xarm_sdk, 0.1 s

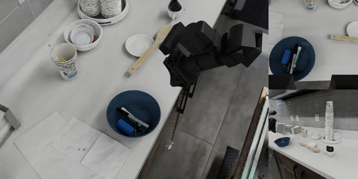R 378 62 202, 65 -1 -76, -2 -100 0, 16. Camera 254 554 895, 26 -49 -83, -89 -47 0
arm.set_servo_cartesian([377.6, 61.6, 202.4, 180.0, -40.5, -1.0])
arm.set_gripper_position(186)

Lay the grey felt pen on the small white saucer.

arm.set_servo_cartesian([388.7, 90.1, 171.8, 179.4, -33.7, -4.2])
arm.set_gripper_position(266)
